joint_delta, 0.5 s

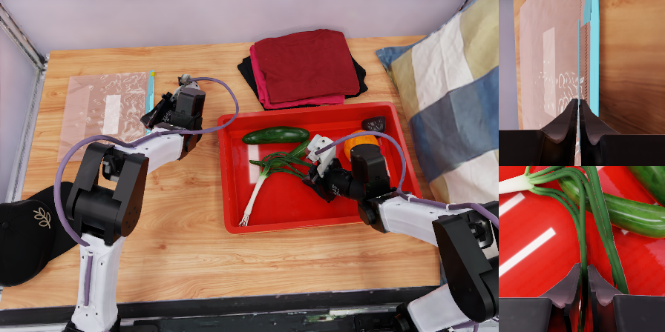R joints 15 97 33 25 -30 -22, 342 -140 22, 53 66 -54, 78 -62 0, 5. L joints -21 136 87 4 -52 24, 531 256 19, 69 58 -44, 0 -60 -80, 1. Camera 11 17 866, 40 -2 -92, -5 -100 0

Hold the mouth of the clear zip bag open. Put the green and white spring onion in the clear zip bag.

R500500503494500500495 L497493510535495502499
